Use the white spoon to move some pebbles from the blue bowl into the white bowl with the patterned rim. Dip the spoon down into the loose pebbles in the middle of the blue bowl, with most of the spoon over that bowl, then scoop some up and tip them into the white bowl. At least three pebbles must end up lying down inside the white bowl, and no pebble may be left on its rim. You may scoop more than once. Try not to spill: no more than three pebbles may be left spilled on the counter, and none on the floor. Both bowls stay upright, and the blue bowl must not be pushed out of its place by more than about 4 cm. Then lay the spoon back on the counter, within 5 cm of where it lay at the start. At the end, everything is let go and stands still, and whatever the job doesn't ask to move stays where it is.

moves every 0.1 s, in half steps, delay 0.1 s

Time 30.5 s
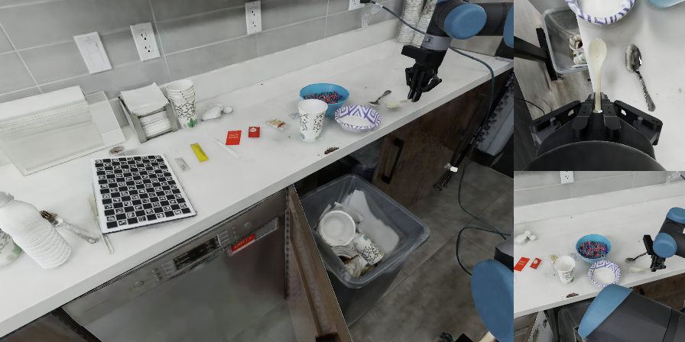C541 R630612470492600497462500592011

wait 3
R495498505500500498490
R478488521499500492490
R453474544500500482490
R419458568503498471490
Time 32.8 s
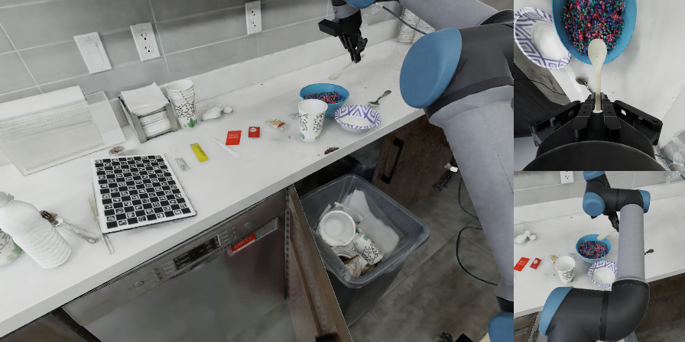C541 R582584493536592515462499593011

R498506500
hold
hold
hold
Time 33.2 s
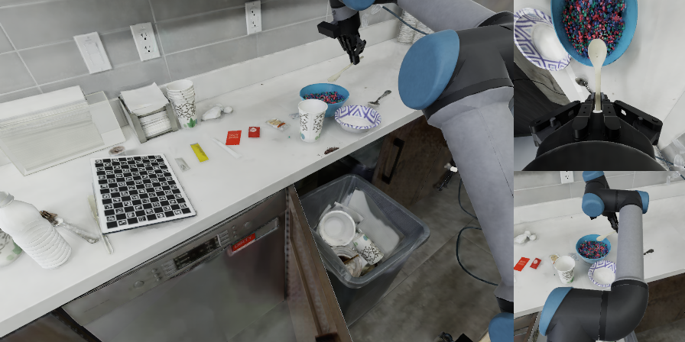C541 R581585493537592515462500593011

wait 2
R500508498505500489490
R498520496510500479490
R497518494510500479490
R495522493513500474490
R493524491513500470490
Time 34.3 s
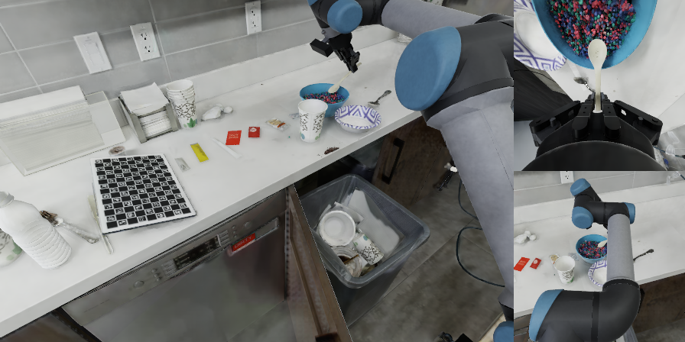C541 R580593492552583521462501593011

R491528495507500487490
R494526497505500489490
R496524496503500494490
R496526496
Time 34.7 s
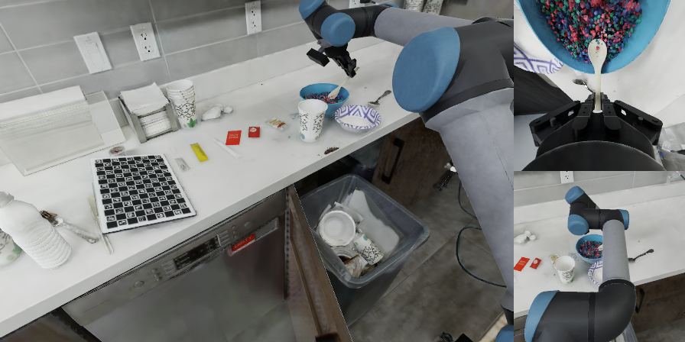C541 R579596492557579523462500592011

R496526496500500500490
R496526496
R494522497499500506490
R494520497497500506490
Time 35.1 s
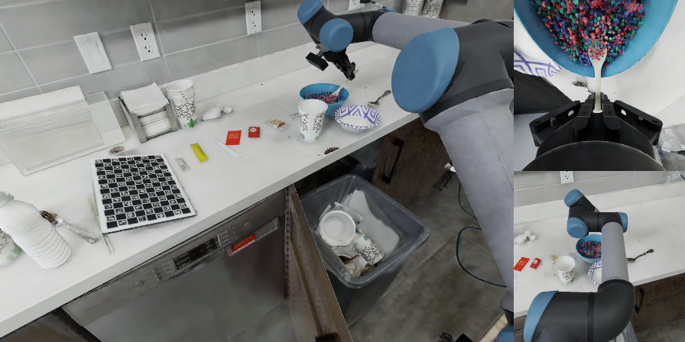C541 R579599491558578524462500592011

R494518497497500510490
R496516496495500511490
R496514496495500513490
R496512496495500513490
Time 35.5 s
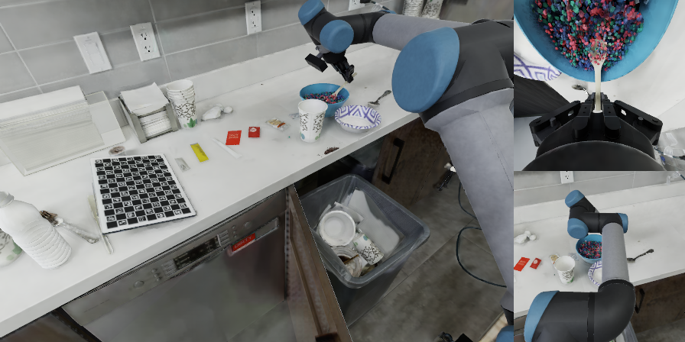C541 R578601491555580523462500592011

R496510496495500511490
R496508496495500511490
R495504495495500509490
R496502496497500508490
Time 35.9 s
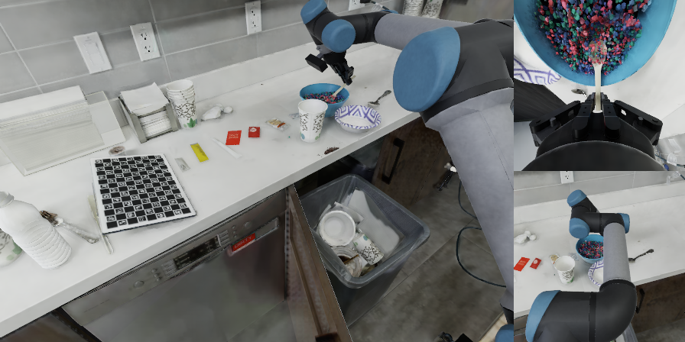C541 R577603491551583521462500592011

R496500496497500506490
R494500497499500506490
R493498495
R491496495
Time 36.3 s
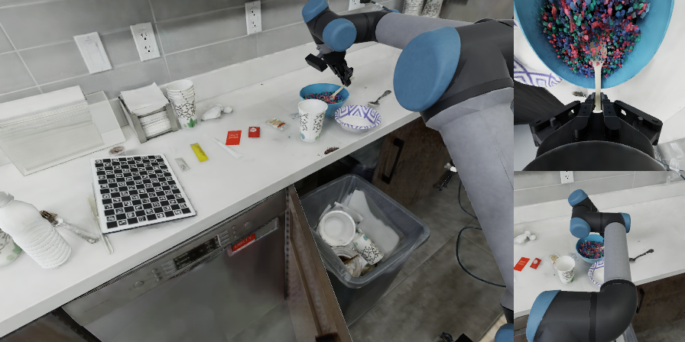C541 R576604490549585520461500592011

R491496493
R489494493
R485494492
R483494492
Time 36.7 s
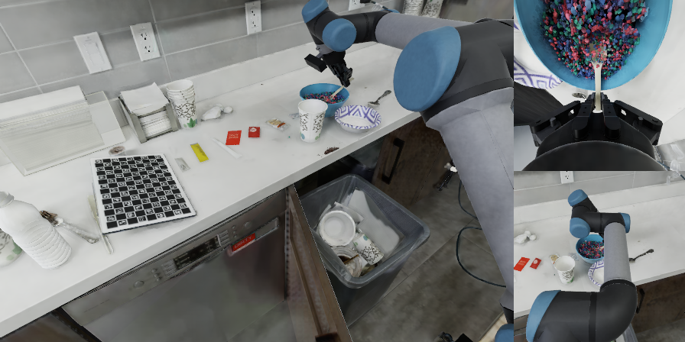C541 R575604490548586520462500592011

R483494492
R483494492
R483494492
R483494492500500502490
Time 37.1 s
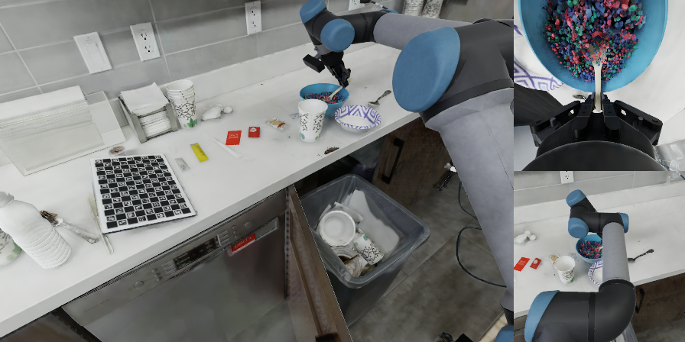C541 R574604489548586520462500592011

R485494494
R485494494
R487492495498500504490
R489492495499500506490
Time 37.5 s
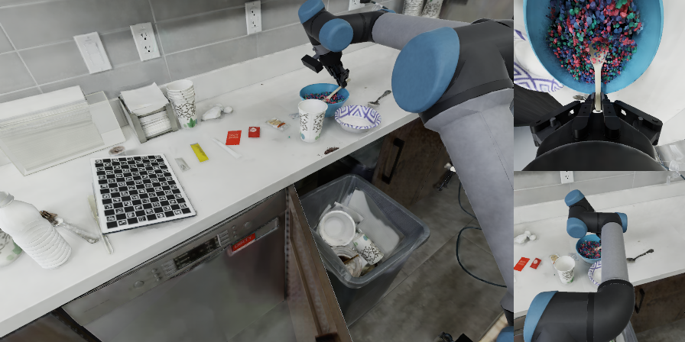C541 R572604488547586520462500592011

R494490497497500510490
R498492498495500513490
R504488502492500519490
R508486503491500523490
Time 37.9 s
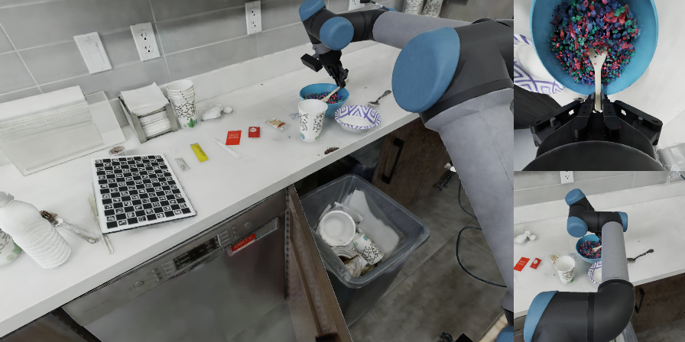C541 R571604488544588518462500592011

R513484505489500527490
R515482506488500532490
R517480506488500532490
R517480506488502532490
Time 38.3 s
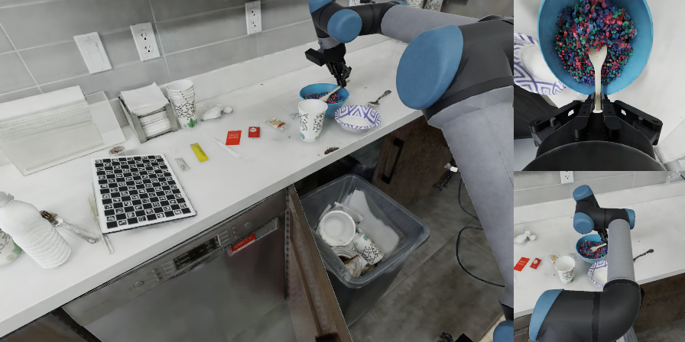C541 R572604488535593514461501592011

R515480504491502527490
R515480504491502525490
R515482504491500525490
R515478506491500525490
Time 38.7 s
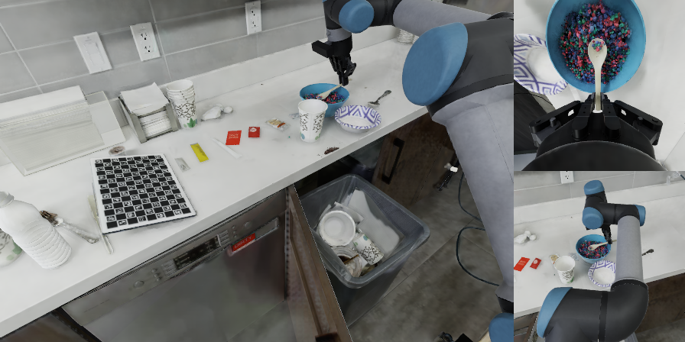C541 R573602489523597509462501592011

R515478506491500523490
R515476506492500521490
R515476506494500517490
R513482505495500513490
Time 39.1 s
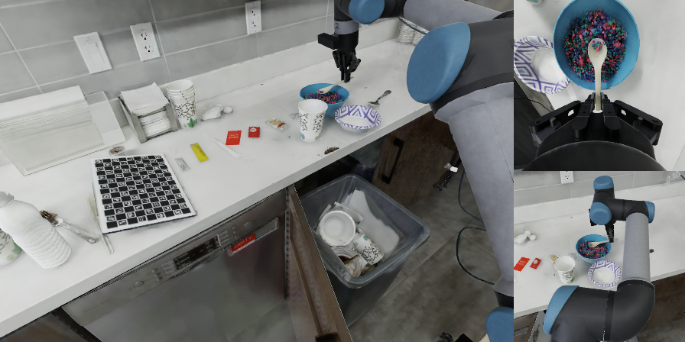C541 R575600490514599505462500592011

R510488503497500506490
R508494501
R506498501
R504500502
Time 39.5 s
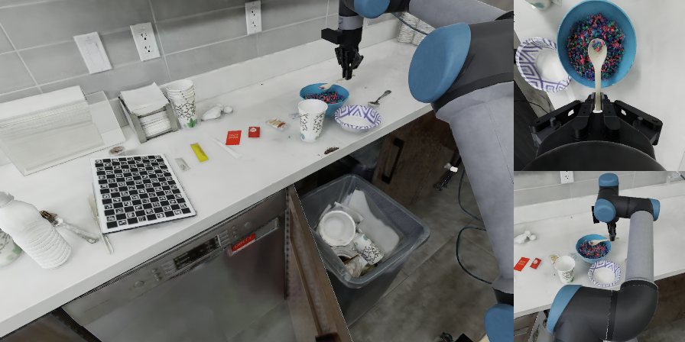C541 R575598490510599504461500592011

R504500502
R504500502
hold
hold
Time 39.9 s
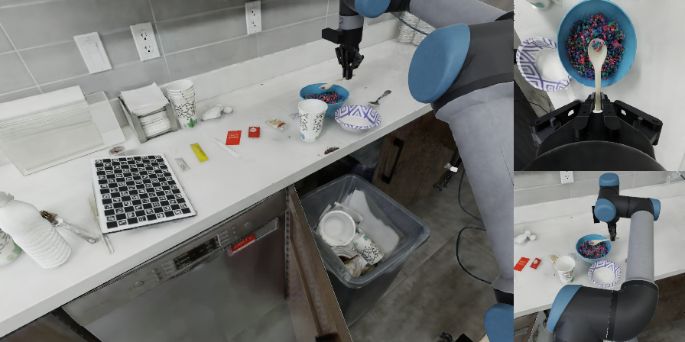C541 R576598490510599504462500592011

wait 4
R502500500
R508498499504498500490
R518494496508496499490
R531490490512494499490
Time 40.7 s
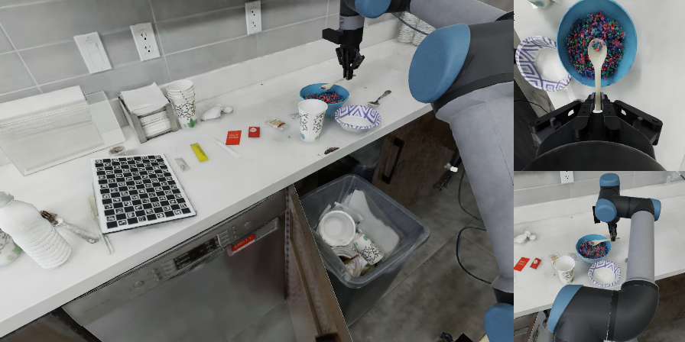C541 R576598490510599504461500592011

R544482483516492498490
R555480471520490496490
R566478458524488495490
R572480443525486493490
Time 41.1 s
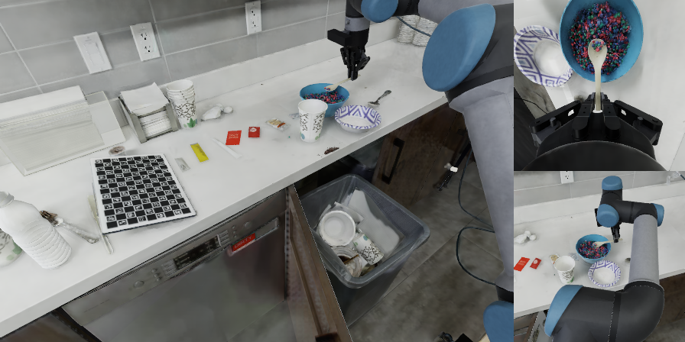C541 R581598488511599510458496591011

R576482427525486491490
R577486414525486491490
R573490403525486489490
R569492399523486489490
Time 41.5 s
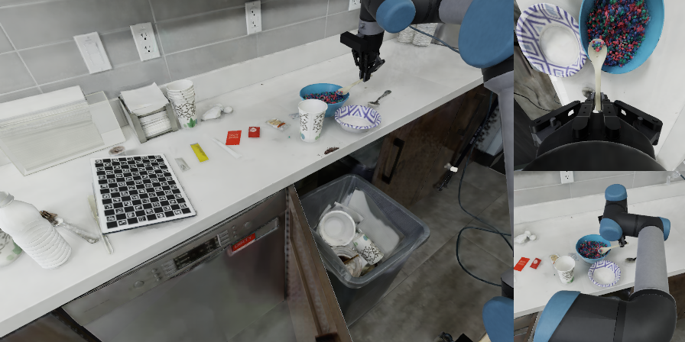C541 R590597481513597520453488587011

R561494402521488491490
R550496414517490492490
R536496433513494494490
R525496455509496495490
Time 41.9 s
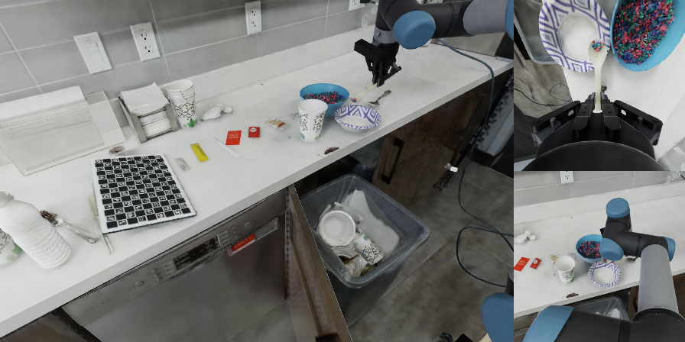C541 R597597470515595529448483584011

R515494472506498497490
R508492485
R505492491
R504492496
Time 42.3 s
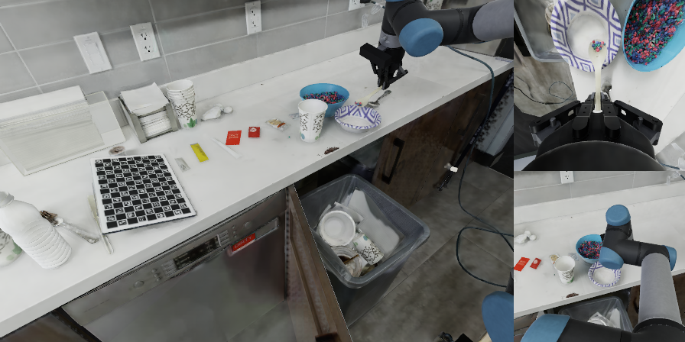C541 R599597466516594531447481582011

R502492498
R502492498
R500494498
hold
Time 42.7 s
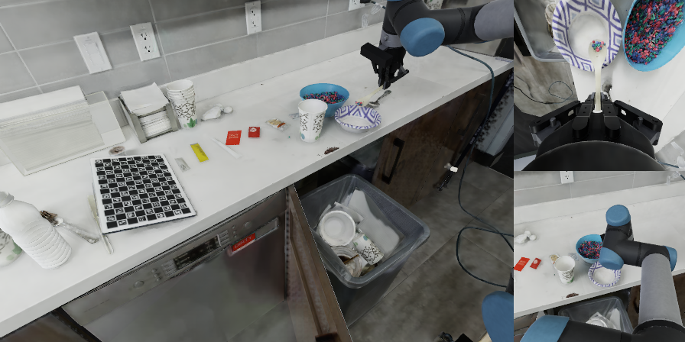C541 R599596465516593532447481582011

hold
hold
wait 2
R496504500513494494490
R492506499527488491490
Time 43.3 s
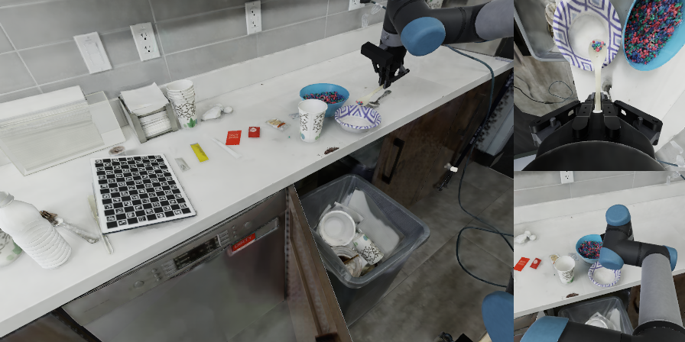C541 R600596465516593532447481582011

R488506497539480485490
R483504494546476482490
R479500492550472480490
R477498491552470480490
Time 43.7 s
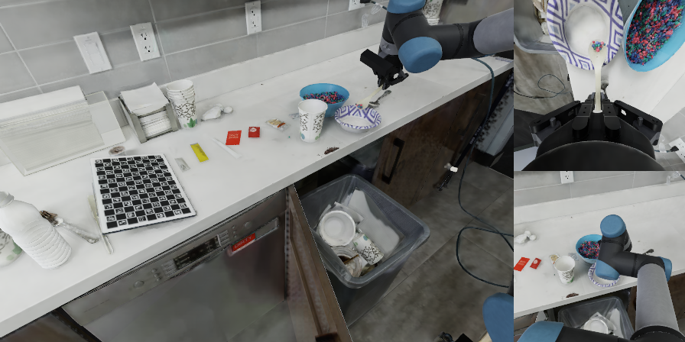C541 R599597465518587546440473575011

R473496491552468480490
R473496489552466480490
R471494489550464480490
R468496488548462480490
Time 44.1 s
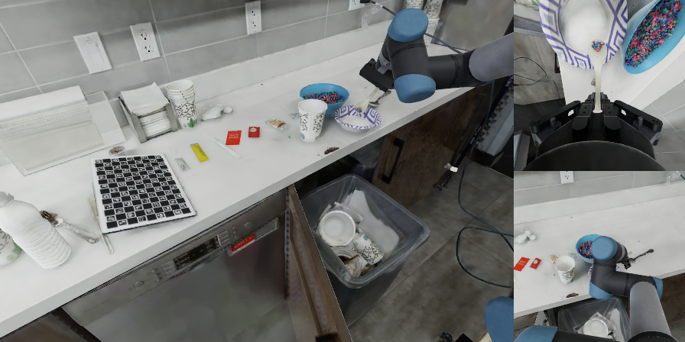C541 R596596465517573566429463559011

R466496486546462478490
R466496484546462477490
R464494482543466475490
R463492480541468473490
